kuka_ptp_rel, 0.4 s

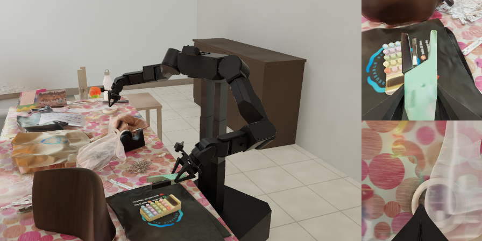R joints 52 49 -59 -63 -61 35 51, 168 -748 54, 38 -18 -91, -41 -91 1, 0. L joints 32 -42 -23 74 49 -23 -44, 682 328 113, 69 -37 -62, -48 -88 -1, 42. Torso joints 80. Base. Camera 1556 1134 778, -70 -63 -34, -67 75 0

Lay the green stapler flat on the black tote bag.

R: PTP_REL {A1 0.00, A2 0.00, A3 0.10, A4 0.36, A5 0.00, A6 0.08, A7 0.00}
L: PTP_REL {A1 3.32, A2 0.02, A3 -0.33, A4 -9.06, A5 -1.67, A6 -0.74, A7 2.33}
L: GRIP(0.0)
